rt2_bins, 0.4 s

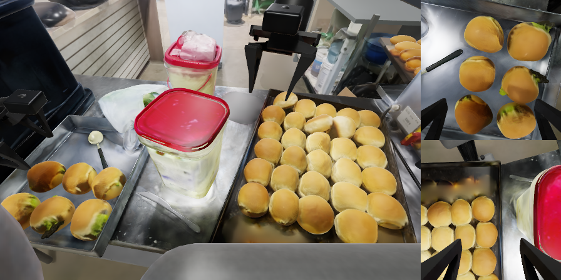R 379 -40 303, -43 19 -89, 40 92 0, 59. L 353 425 181, 0 -34 -94, -100 -4 1, 87. Base. Camera 65 61 500, 70 0 -71, 0 -100 0

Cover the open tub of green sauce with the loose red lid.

0 128 127 129 128 128 128 85 128 128 128 128 128 128 5 128 128 128
